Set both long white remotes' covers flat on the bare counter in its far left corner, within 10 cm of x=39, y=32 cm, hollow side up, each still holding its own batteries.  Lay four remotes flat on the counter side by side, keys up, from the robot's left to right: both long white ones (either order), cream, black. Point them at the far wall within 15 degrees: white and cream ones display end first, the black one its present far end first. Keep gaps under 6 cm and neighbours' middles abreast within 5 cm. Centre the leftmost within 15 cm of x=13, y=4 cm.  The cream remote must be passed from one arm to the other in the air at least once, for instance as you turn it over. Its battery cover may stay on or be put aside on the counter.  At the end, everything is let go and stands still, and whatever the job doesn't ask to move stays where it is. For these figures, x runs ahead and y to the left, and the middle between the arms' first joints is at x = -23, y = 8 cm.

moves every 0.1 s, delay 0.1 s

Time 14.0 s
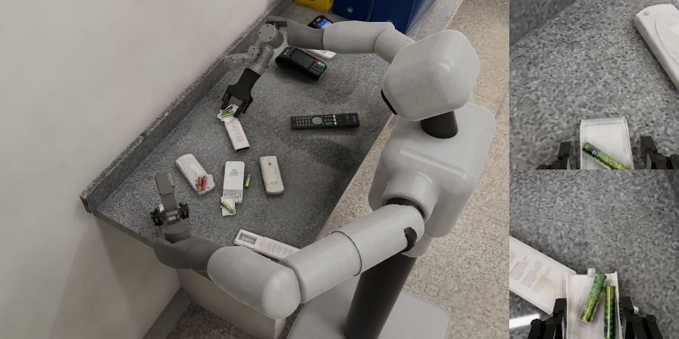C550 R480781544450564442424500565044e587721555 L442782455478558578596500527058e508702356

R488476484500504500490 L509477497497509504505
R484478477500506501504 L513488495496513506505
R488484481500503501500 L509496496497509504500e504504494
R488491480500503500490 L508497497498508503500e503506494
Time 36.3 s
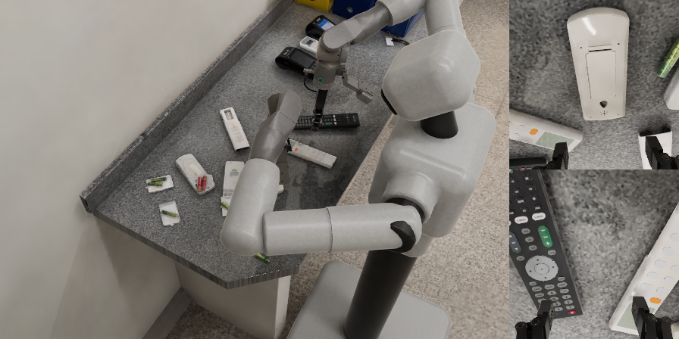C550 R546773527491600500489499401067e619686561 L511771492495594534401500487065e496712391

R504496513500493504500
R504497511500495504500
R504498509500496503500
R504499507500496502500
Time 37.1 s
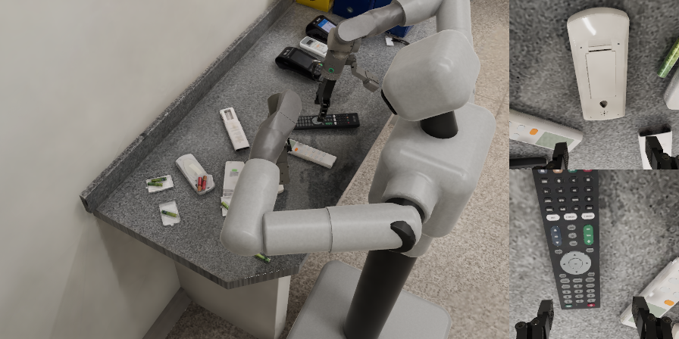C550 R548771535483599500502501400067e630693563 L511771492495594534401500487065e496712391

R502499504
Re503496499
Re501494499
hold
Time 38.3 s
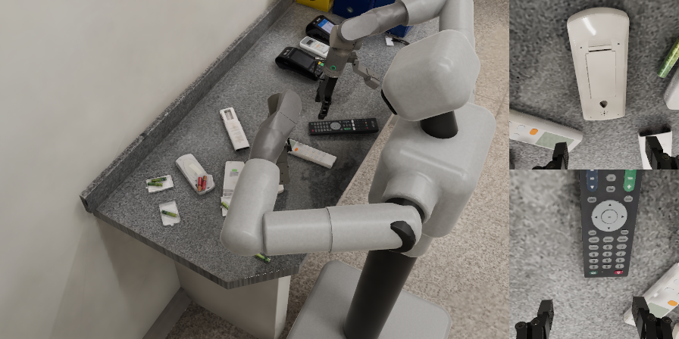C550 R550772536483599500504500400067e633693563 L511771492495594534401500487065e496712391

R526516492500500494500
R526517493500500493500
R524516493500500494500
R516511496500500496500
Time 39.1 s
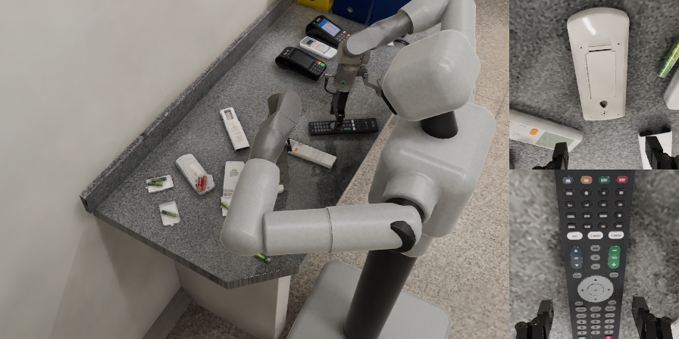C550 R562783533493600501504501400067e635696563 L511771492495594534401500487065e496712391

R504510498
R503508499e499507501
R502507499e500508501
R502508499
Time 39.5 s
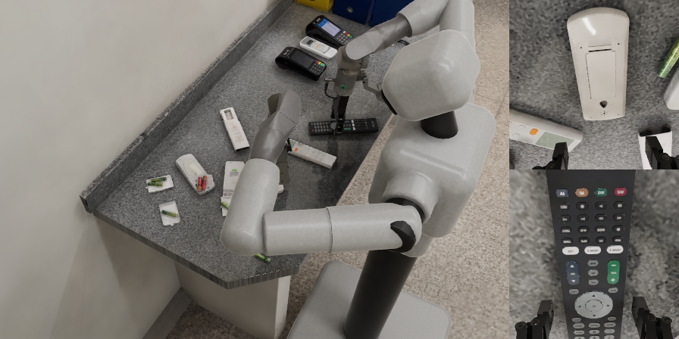C550 R562786532494600500503500400067e634697564 L511771492495594534401500487065e496712391

R501508499
R501504499
hold
hold
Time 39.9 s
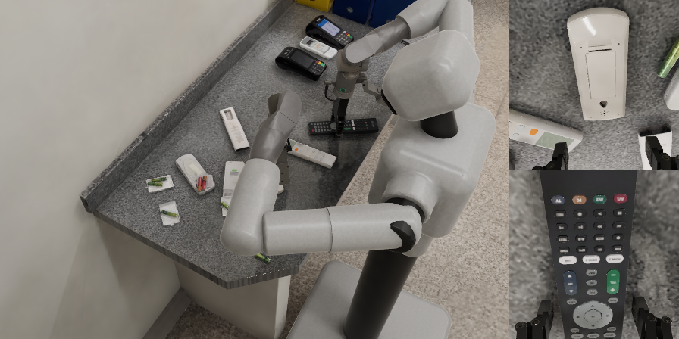C550 R563788532494600500503500400067e634698564 L511771492495594534401500487065e496712391

hold
R500500500500500500468
R500501500500500500468
R500501500500500500479
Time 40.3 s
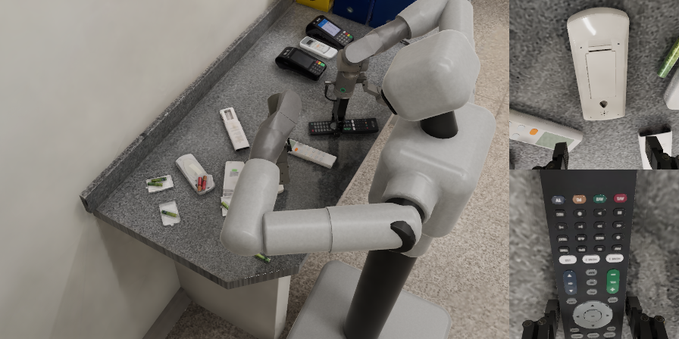C550 R563788532494600500503500400050e634698564 L511771492495594534401500487065e496712391

R500500500500500500486
R501500500500500500486
R501500500500500500486
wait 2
R500493500
R500486500
R495480505501504500490
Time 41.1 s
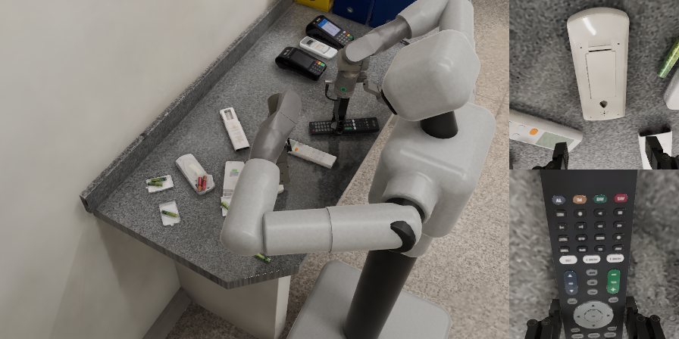C550 R563785532495600500503500400050e634698564 L511771492495594534401500487065e497711391

R492478508501509501490 Le500486500
R488486514501514501490 Le501482500
R486494517500517501490 L498500499
R486498519501519500490 L499512500
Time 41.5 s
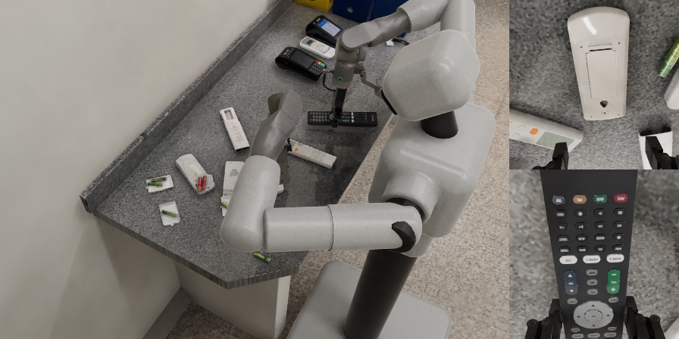C550 R560780536495600500485500401050e634695563 L511771492495594534401499486065e497710391

R486499518501519500490 L500523500500499499500
R488501516501516500490e493501501 L501529499e500502500
R491502513500513500490e495503501 L501529499e500497500
R493503507499510500490 L499524498
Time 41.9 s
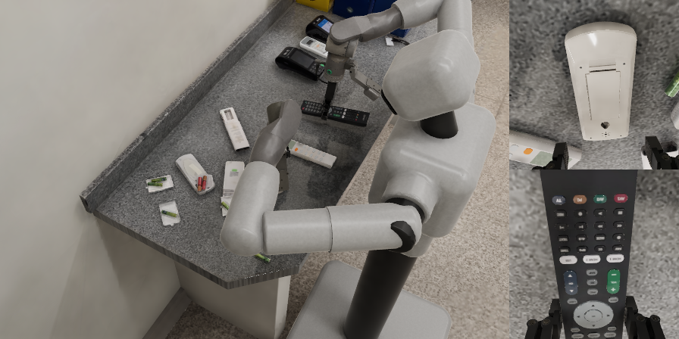C550 R555780542496600502462500408050e631694563 L510781492495594534401500485065e497713391

R495502506500506500490 L500517499
R497507504500504500490 L501511499
R498510503500504500490 L501508500e500487502
R499511502 L500506500e500483503
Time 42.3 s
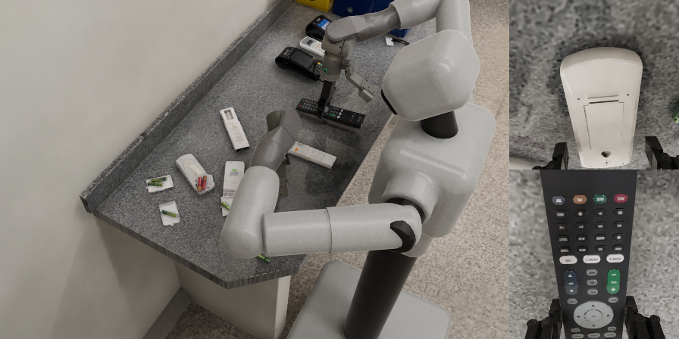C550 R554783544495600503455500411050e630694564 L511786492496594534401501485065e497713391

R498509501500502500490 L497504500
R498508501 L498504500
R499505501 L499502500
R500505501 Le501486502
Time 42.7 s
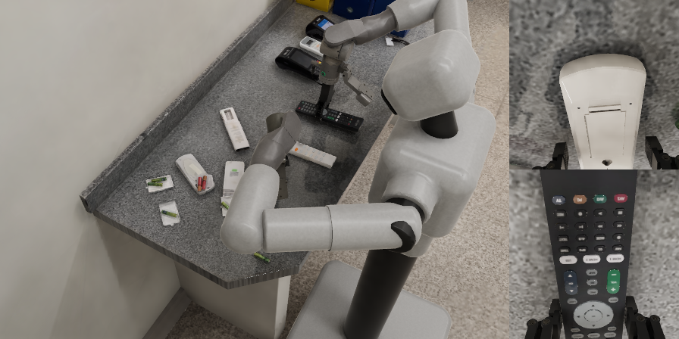C550 R553786545495600503454500411050e628695564 L510787492495594533401500485065e497710392

R500506500 Le501484502
R500507500
R500504499
hold
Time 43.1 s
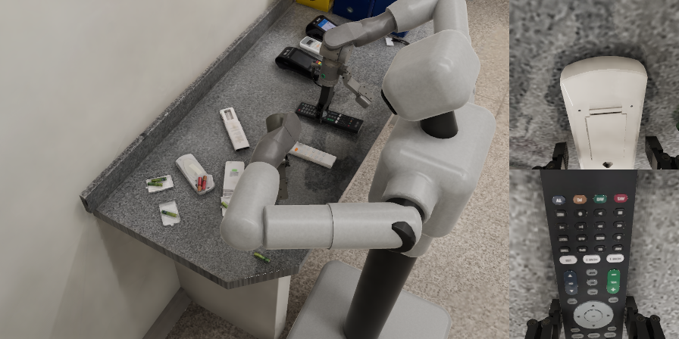C550 R553788545495600503453500412050e628695564 L510788492495594533401500486065e497708392

hold
hold
hold
hold
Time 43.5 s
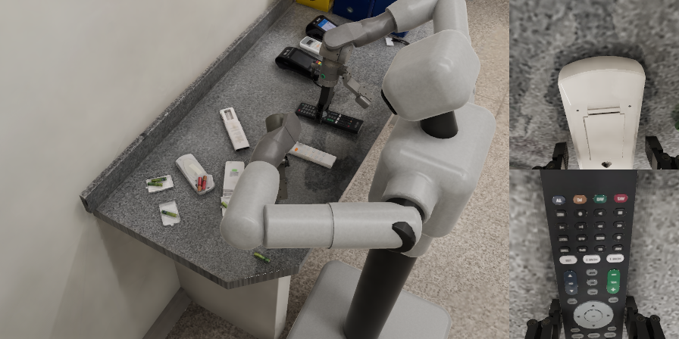C550 R553788545495600503453500412050e628695564 L510788492495594534401500486065e497707392

hold
hold
R500500500500501500516 L501500500500499500467
R500500500500501500516 L501500500500499500467
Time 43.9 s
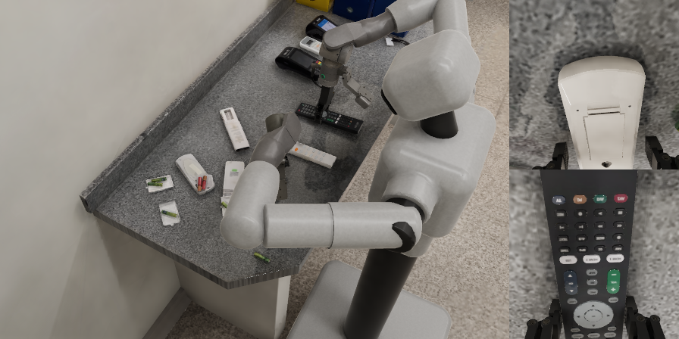C550 R553788545495600503453500412052e628695564 L510787492495594534401500485055e497707392

R500500501500500500512 L501501500500500500478
L500501500500500500485
L500501500500500500485
L500501500500500500485
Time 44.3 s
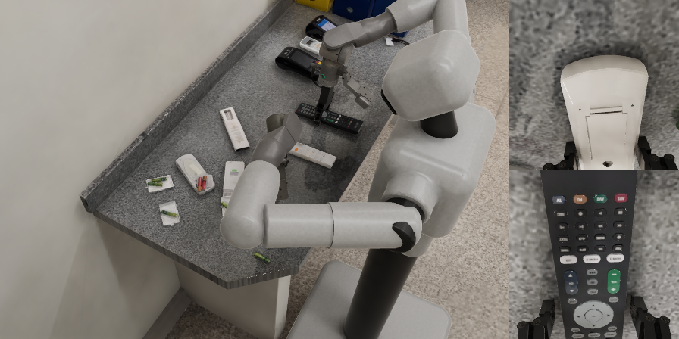C550 R553788545495600503453500412064e628695564 L510787492495594534401500485048e497707392

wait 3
R500492500 L500493500
R500485500 L500485500
R497473497498500502500 L499474501502499498490
R494465493496499504500 L498467502504499495490
R488470488492499509500 L497472503508498491490e503490480
